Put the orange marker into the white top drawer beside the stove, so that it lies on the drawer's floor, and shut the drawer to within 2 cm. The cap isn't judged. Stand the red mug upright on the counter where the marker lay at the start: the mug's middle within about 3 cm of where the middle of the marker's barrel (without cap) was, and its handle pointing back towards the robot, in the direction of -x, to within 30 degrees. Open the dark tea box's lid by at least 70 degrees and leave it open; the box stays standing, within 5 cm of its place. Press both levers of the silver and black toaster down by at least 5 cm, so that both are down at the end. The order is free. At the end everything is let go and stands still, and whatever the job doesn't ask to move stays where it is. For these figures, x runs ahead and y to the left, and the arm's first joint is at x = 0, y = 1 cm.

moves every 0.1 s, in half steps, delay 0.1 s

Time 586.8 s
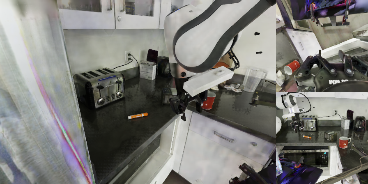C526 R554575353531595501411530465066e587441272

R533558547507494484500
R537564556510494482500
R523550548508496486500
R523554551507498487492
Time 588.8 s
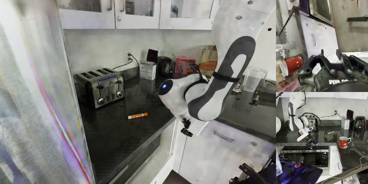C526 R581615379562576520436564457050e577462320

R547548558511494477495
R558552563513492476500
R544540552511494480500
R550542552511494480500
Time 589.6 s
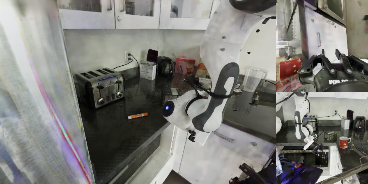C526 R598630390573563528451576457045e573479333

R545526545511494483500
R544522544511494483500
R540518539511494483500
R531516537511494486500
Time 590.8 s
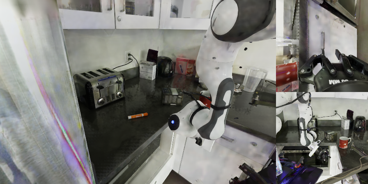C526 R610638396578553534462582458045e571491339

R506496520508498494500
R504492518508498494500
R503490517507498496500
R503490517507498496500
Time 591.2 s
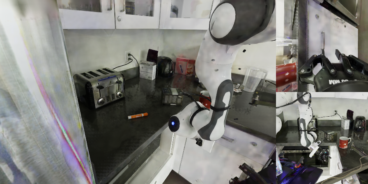C526 R610639397578552535463583458045e571492339

R503492514507498496500
R501496510
R501500504
hold
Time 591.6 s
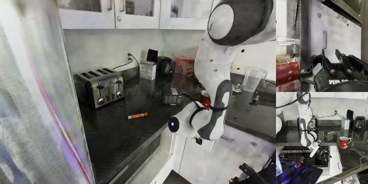C526 R610638399579550537465585461045e570492339

hold
hold
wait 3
R521510501
R545520503
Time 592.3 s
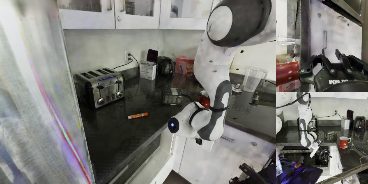C526 R611638399579549537465585461045e570493339

R569534507
R578544507
R572550507497502506500
R551542505496502507500
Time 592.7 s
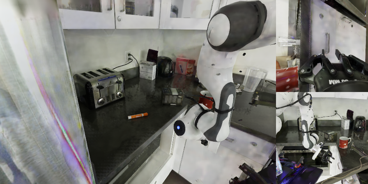C526 R622641400580547538468586462045e572496341

R537538508496502507494
R527532513496500507494
R521530513499500507495
R520528511499500507500
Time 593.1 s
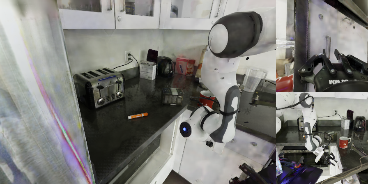C526 R627644401580547537468586461039e575499343

R517526508497502508500
R516526507496502507500
R516524507496502507500
R516524507496500507500
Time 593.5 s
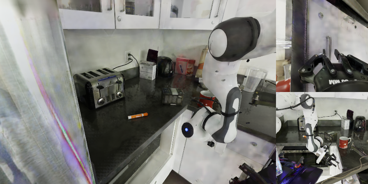C526 R630646403580547537467586462039e576502344

R516524507496500507500
R510520504496500507500
R504518501496500507500
R500516500496500507500
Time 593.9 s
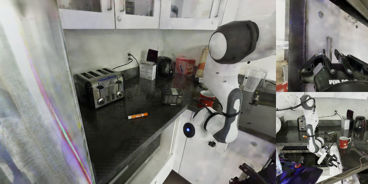C526 R632647404580547538467586462039e577503345

R499514499496500507500
R499512499496500507500
R499512499496500507500
R500510497497500506500
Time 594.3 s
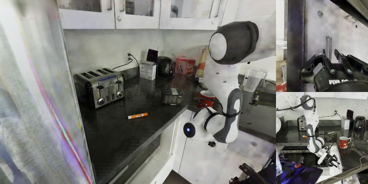C526 R632648404579548537466586461039e578503345

R501506499
hold
hold
hold
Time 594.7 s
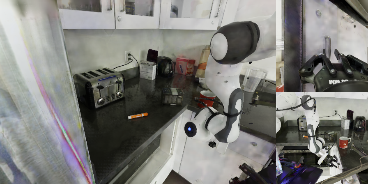C526 R632649404578550537464585461039e578503345

R497500500499500499462
R497498500499500499462
R497498500499500499464
R499500499499500499475
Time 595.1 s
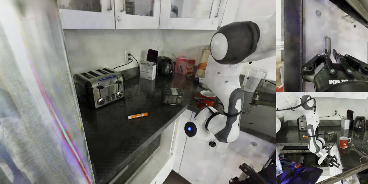C526 R632649404578550537464585461015e578503345

R499500499499500499485
R497500497499500499491
R499500499499500499491
R499500499499500499491
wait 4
R487500484
R474500472
R455500449
R435500427
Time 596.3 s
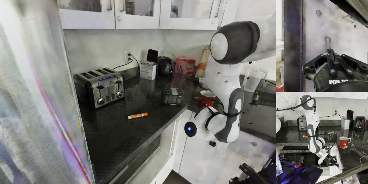C526 R632649404578550537465585460009e577503345

R433500425
R420500410
R413500403
R415500404
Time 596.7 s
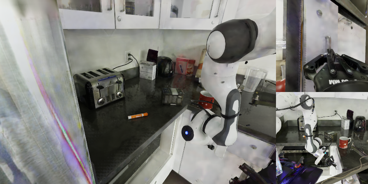C526 R627648398579549537466585460009e574502344

R411500400
R408500397
R413500403
R412500401
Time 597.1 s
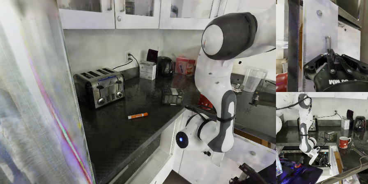C526 R618648388579548537466585461009e569500342

R411500400
R416500406
R421500413
R429500421
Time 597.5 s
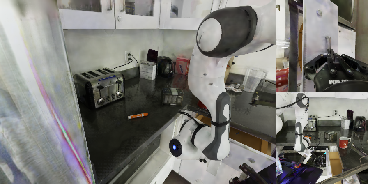C526 R608649376579548537466586461009e563499339

R438500432
R446500441
R453500448
R460500458
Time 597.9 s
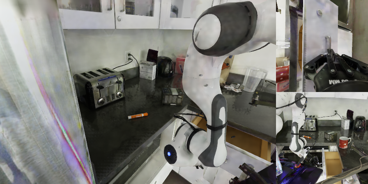C526 R602649370579548537466586461009e559498337

R465500462
R466500463
R465500462
R463500461
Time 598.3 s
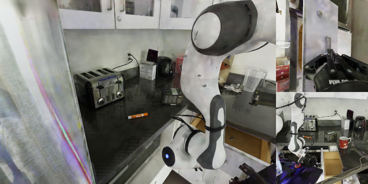C526 R600649368579548537466586461009e558498336

R462500459
R465500462
R469500466
R473500470
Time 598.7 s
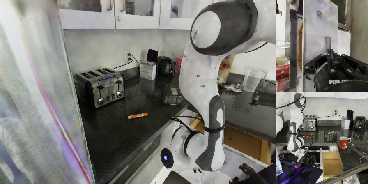C526 R599649366579548537466586461009e557498336

R476500473
R477500475
R477500475
R477500475
R477500475
R477500475
R477500475499500504522
R477500475499500504522
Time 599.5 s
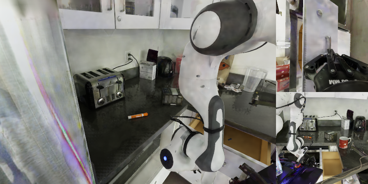C526 R598649366579548537466585461009e557498336

R477498475499500504521
R487494479501502501511
R500490486
R506488491
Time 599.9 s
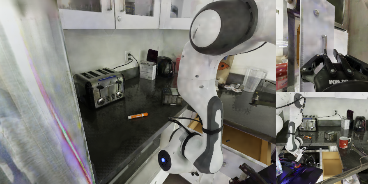C526 R595650364578551537465584459030e557498335

R508488497
R507488501
R506488503
R504488504
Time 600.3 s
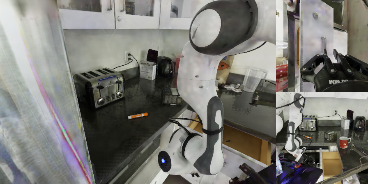C526 R595650362578551536464584460030e556497335

R504492504
R503494503
R484484493
R465472485499498499500
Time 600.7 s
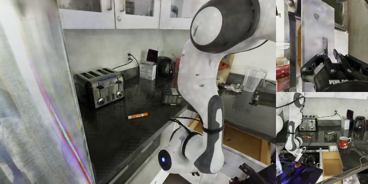C526 R595648363579550536464585461030e556495334

R452434475492490503504
R446400469484480507500
R460366469476472510509
R476344470469466514506
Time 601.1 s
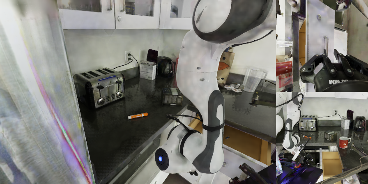C526 R589639359576552539466583456035e557485329

R474344483463462520509
R470348493462458521500
R449368511462458524505
R431386527463456523500
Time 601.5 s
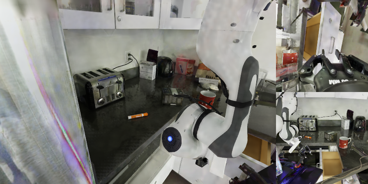C526 R585618357565564541468572438044e567463316

R417414541466458520500
R411438547470462516500
R410458548473468513500
R432478537479476510500
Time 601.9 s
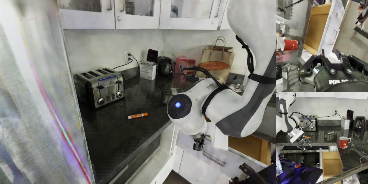C526 R573607362552575541474559424045e576452304

R429486545480476511500
R424488554480476511500
R413484563479474513500
R427486557483478511500
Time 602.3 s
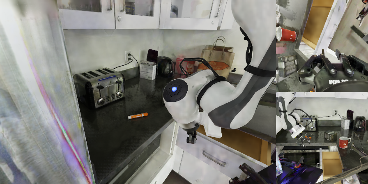C526 R566604366545580539478552418045e577450301

R424484560483476511500
R421482560480474511500
R411480567479472513500
R427484560484478510500
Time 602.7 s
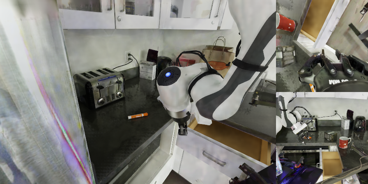C526 R554601372537586535485543411045e577450301

R424484562484476510500
R420488561483474511500
R408488567479472513500
R425494561483476511500
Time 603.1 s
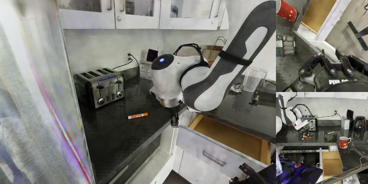C526 R545597377531590532492535407045e577450302

R421496565483476511500
R417498567482474513500
R405496572480472514500
R422500564484478513500
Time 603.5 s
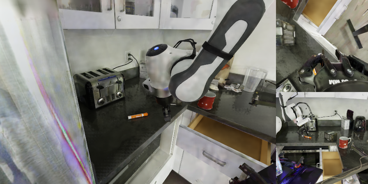C526 R535594383523594526499527404045e577451304

R422500567483478511500
R421500568482476510500
R410494574479474510500
R427498565483478509500
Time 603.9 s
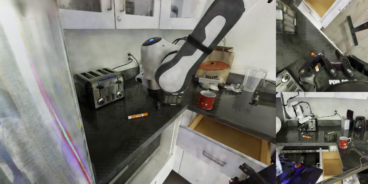C526 R525592388516596521508520402045e576454308

R422506567482478510500
R418518568480476511500
R408522572479474513500
R425522564483478511500
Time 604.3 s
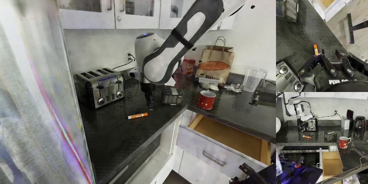C526 R516591392511598515515514402045e575458313

R430530562484480510500
R438532557484482510500
R439532555484482510500
R444530554486484509500
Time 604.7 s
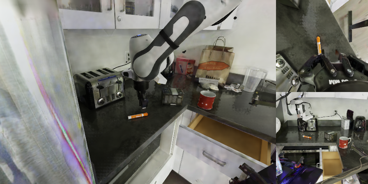C526 R507593397506599509524507403045e574464320

R451528550489486509500
R462522544490490507500
R468520541490492507500
R472516540492492506500
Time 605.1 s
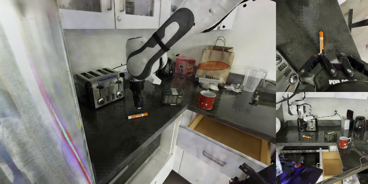C526 R501596399504600505529503404045e572469325

R475514540493492507500
R475514540493492507500
R476514538493492507500
R477514537494494506500
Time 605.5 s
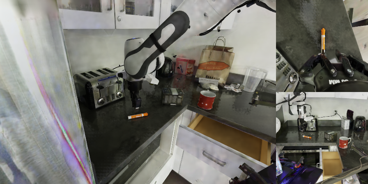C526 R498598401502600502532501405045e571473328

R483512534496494504500
R487510533496496504500
R492508531496496504500
R493508530
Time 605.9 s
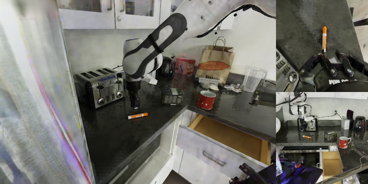C526 R497598401502600501532500405045e571474329

R494506528
R494506528
R494506525
R496504521
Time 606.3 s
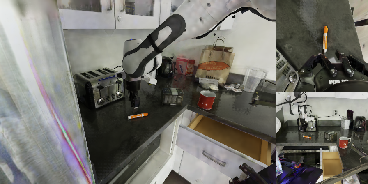C526 R496599403501600500534499406045e571476330

R497500514
R497498506
R497496500
R499496496
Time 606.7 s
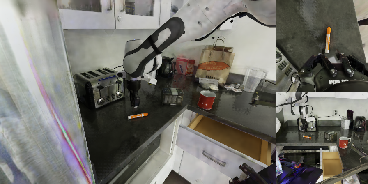C526 R496600405500600499534499406045e571478332

R501496496
R503498497
R504498499
R504498499
R504498499
R504498499
R504498499
R504498499
R504498499
R504498499
R504498499
R504498499
R504498499
R514512500
R524524504501502499500
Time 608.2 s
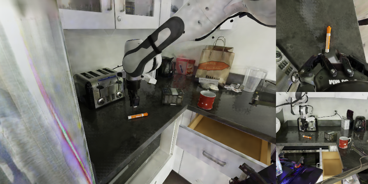C526 R496599405500600499534499406045e571478332

R535542507501504499495
R537550511503504500495
R528552514
R513542513503502506500
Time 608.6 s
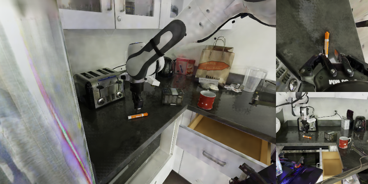C526 R503604406503600498532497405041e572478332

R500542511504500507500
R494542511504500507500
R492542511504500507500
R492542511503498506500
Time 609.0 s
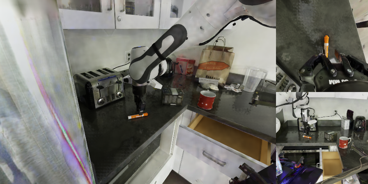C526 R505608406502600498531497405041e572479333

R489536511503498506500
R487534513504498504500
R486534514506498506500
R484536516506498506500
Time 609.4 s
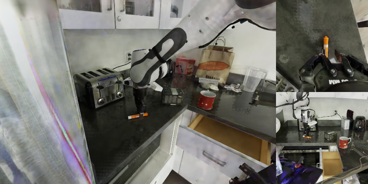C526 R505610405502600497531497405041e572481334

R484536516506498506500
R486532514506498506500
R484526516504498504500
R484522516504498504500
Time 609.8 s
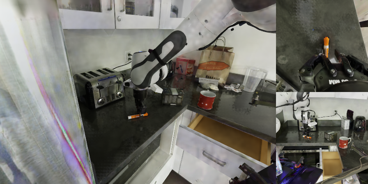C526 R505612405502600497531497405041e572482335

R484518516506498503500
R484518516506498503500
R484518516506498503500
R486518514504500504500
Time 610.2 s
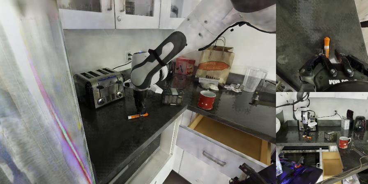C526 R505613406502600499532498405041e572482335

R487514513
R490508510
R494502506
R497496503
